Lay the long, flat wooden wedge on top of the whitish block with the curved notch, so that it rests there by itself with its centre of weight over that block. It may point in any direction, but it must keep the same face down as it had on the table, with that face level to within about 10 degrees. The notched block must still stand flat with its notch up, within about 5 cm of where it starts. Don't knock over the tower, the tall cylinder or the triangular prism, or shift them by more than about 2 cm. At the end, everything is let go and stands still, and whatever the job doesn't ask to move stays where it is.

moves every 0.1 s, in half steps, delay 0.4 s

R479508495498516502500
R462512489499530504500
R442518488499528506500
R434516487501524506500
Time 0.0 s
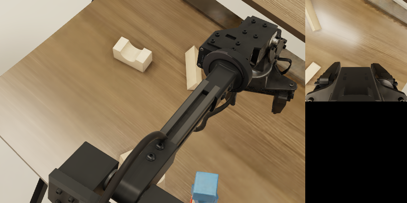C562 R532659333516599503405515528051

R438510489503518506500
R438512493505518505500
R434516491503522508500
R438514491503520508500
R438516491505522507500
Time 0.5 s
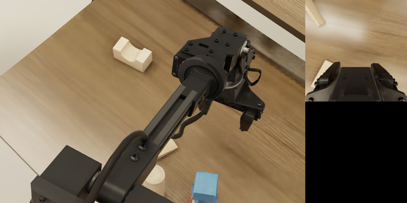C562 R521664330511599496413511549051

R438518491507524507500
R448516491505518505500
R459516496505520503500
R467518497505522503500
R473518496505520503500
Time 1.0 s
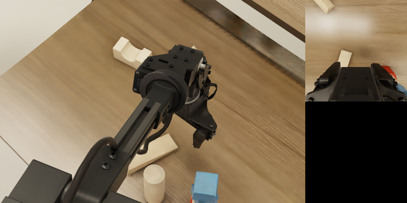C562 R504670327503600496427505568051

R484510498504512501500
R494510501504510501500
R498514502502510500500
R498514500502510500500
R500514500502510500500
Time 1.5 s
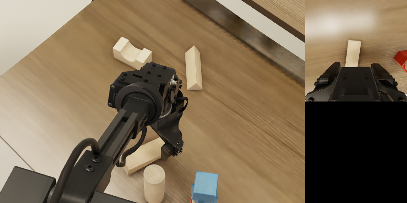C562 R497675325500600496439503579051

R500520498500510500500
R500518500500508500500
R500516498500506502500
R498510498
R500506498
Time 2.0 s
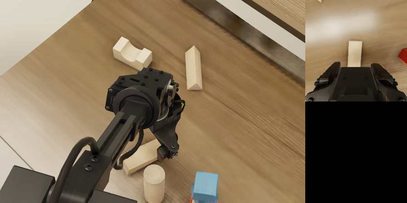C562 R497677326500600499446501584051

R500504498
hold
hold
hold
hold
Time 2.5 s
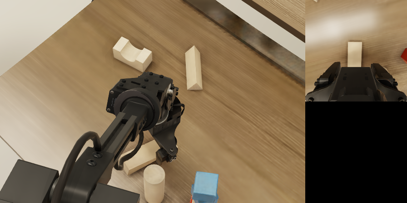C562 R496679326500600499448501585051

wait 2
R500516500
R500526500
R500528498
R500522498
R500512500
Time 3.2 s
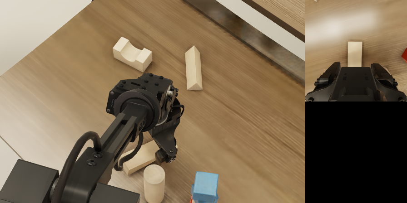C562 R496680326500600500448500585051

R500512498
R500512500
R498514500
R500516500
R500514498
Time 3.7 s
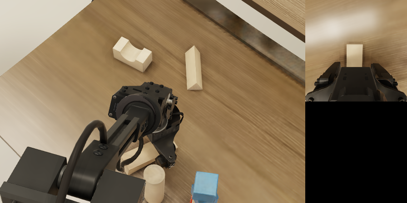C562 R496685326499600499448500586051

R500510498498500500460
R500504500498500500460
R500500502500500500463
R500500502500500500472
R500500500500500498472
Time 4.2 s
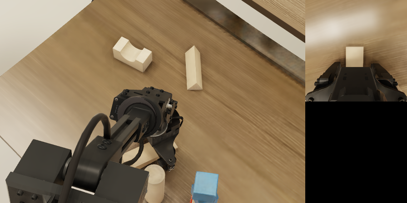C562 R496688326499600499449500586044

R500498502500500500472
hold
hold
hold
hold
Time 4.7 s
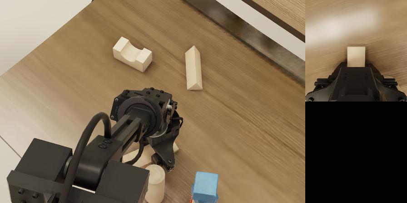C562 R496689326499600499450500586028

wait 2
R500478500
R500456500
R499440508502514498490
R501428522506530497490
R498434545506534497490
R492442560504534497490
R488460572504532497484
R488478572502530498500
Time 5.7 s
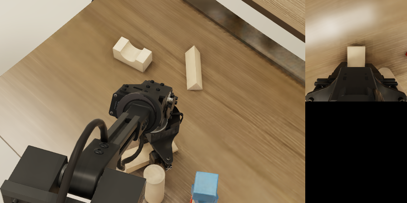C562 R496683325498600496457503590028

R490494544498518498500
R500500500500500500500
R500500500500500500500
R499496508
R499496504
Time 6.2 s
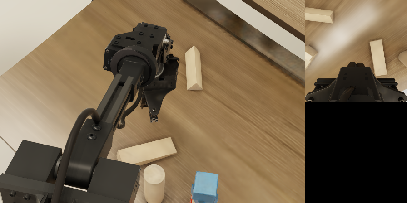C562 R494672342498600500488500599000

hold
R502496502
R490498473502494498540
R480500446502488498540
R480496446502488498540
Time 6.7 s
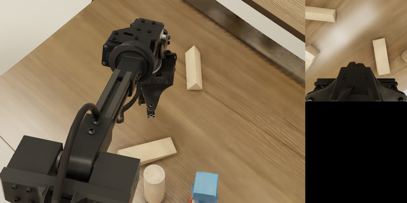C562 R494672341498600499488500599000

R482494456504488497521
R482504458504488497508
R485506462504488497500
R488502469504488497500
R491500479504492497500
R495504491504492497500
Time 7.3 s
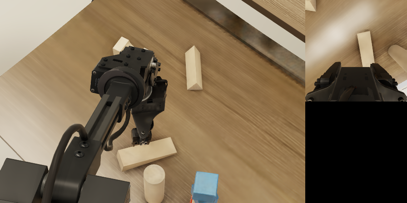C562 R490675330498600497483502599050

R498510498502492498500
R500510500502492498500
R500512500502492498500
R500514498500492500500
R500518498498492498500
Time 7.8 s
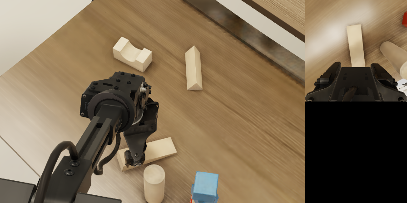C562 R488677325498600499478501597050

R500516498500494498500
R500508498
hold
hold
hold
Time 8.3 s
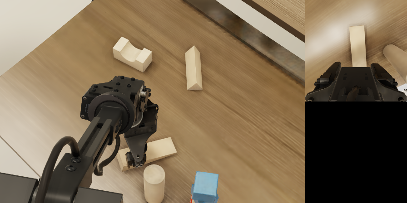C562 R488680325499600500474500597050

hold
hold
hold
hold
hold
R499514496
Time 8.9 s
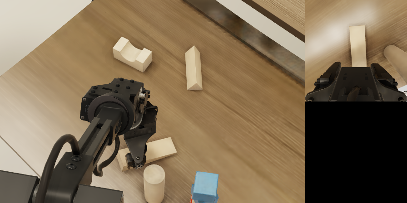C562 R488680325499600500473500596050

R497524496
R497526494
R497516496
R500512498
R498514498
R498516498
R498516498
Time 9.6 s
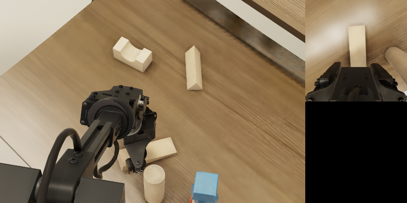C562 R488684325500600500472500596050

R500516498
R500512500
R500508498498500502460
R498502500498502502460
R498500500500502502463
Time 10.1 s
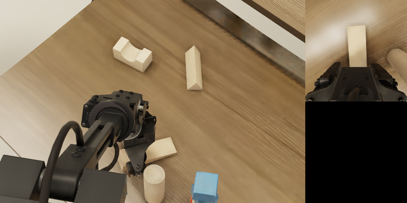C562 R488687325500600500472500596050

R500500500500502500472
R498502500500502500472
R500500500500502502473
hold
hold
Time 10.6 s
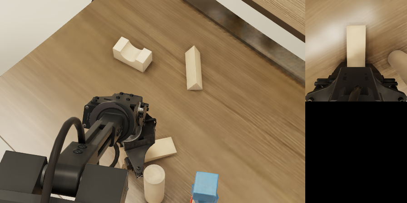C562 R488688324500600500470500596028

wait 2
R496478503
R495456507
R495436519500516500490
R497418539506530497490
R498430557508528497490
R499450567506524497490
R498466557502518498490
R496484559498518500490
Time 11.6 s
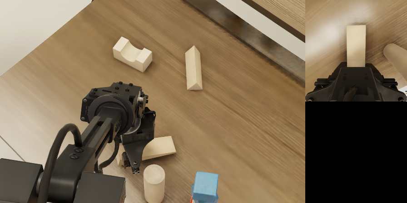C562 R487680326498600496482504598028

R497494567498522500490
R497498563500520498490
R496500561498518498490
R496500569498520498490
R496502569500520498490
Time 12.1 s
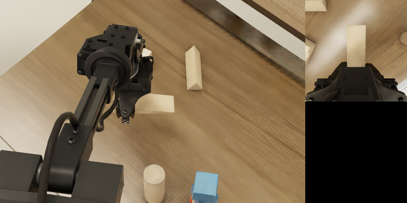C562 R487671341499600500501500600028

R495508565498522498490
R497508563498522498490
R498508555500518498490
R500508530498510498490
R499508522498512498490
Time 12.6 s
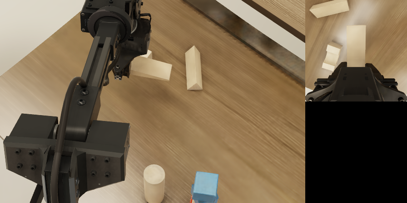C562 R486671360498600501524500597028

R498510527500518498490
R497510525500516498490
R499512518498512498490
R498506512498508498490
R501508506498508498490
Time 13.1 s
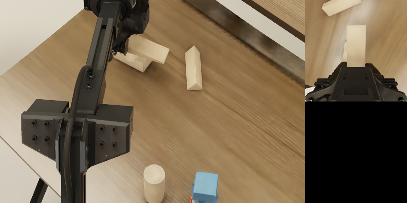C562 R485673369498600501538500592029

R500510502500510498490
R500510500500512498490
R500510500500512498490
R500510502502510498490
R500508498
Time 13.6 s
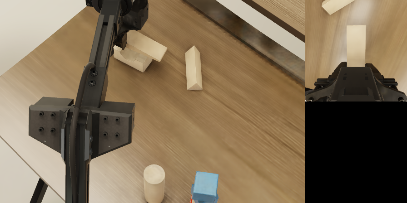C562 R485676372498600500547501588029

hold
hold
hold
R498506500
R500510500
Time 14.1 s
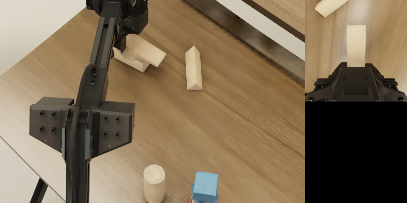C562 R485677372498600500552501585029

R502512500
R502516500
R502518500
R502510500
R500506500
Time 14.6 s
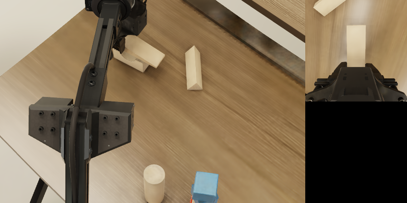C562 R485678372498600501553500585029

hold
hold
hold
R502500500500500498523
R502500500500500498523
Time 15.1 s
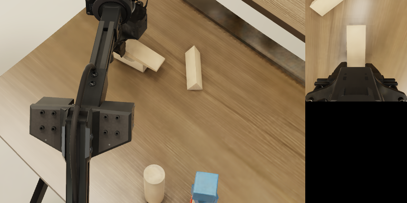C562 R485681372498600501553501585029

R500500500500500500519
hold
hold
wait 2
R500480500
R500458500
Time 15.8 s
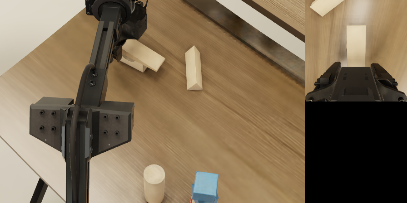C562 R485681372498600500553500585050

R500428500
R500404500
R501428504
R503464504
R502488498
R504492497
R504492497
R502494498
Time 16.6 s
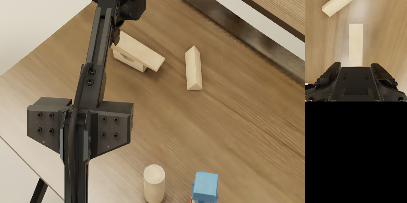C562 R485669372498600500552501585050

R504496499
R502494500
R500496500
hold
hold
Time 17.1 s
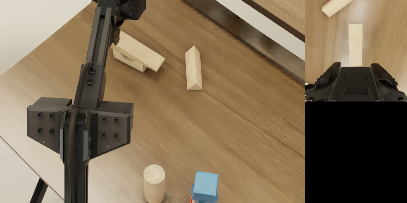C562 R485669372498600499552502585050

hold
hold
hold
hold
hold
hold
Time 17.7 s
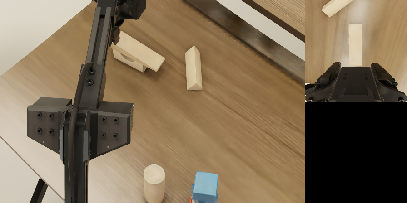C562 R485668372498600499552502585050

hold
hold
hold
hold
hold
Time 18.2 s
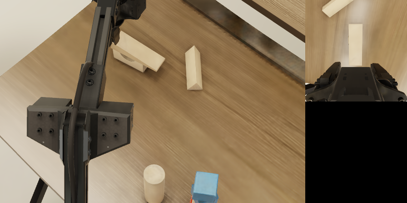C562 R485668372498600499552501585050

done
